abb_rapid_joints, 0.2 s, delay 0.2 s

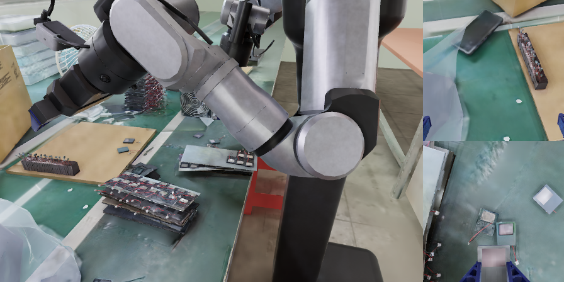R joints -50 -43 68 -136 -38 93 -20, 238 -68 102, 26 15 -95, 42 -91 -2, 22. L joints -4 27 21 -133 36 78 91, 439 316 245, 81 -11 -57, -14 -99 -1, 103. Camera 50 712 461, 23 -84 -49, -97 -26 0
T_ROB_R: MoveAbsJ [-50.4,-43.1,68.4,-135.8,-38.2,92.9,-19.9], vmax, fine, tool0;
T_ROB_R: g_MoveTo 21.7;
T_ROB_L: MoveAbsJ [-4.1,26.7,20.9,-132.8,36.3,77.7,91.0], vmax, fine, tool0;
T_ROB_L: g_MoveTo 103.4;

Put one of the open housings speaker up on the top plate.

T_ROB_R: MoveAbsJ [-50.6,-51.5,62.3,-139.5,-43.8,83.0,-27.7], vmax, fine, tool0;
T_ROB_R: g_MoveTo 10.5;
T_ROB_L: MoveAbsJ [-7.5,29.7,25.2,-130.3,48.2,84.7,87.7], vmax, fine, tool0;
T_ROB_L: g_MoveTo 98.0;
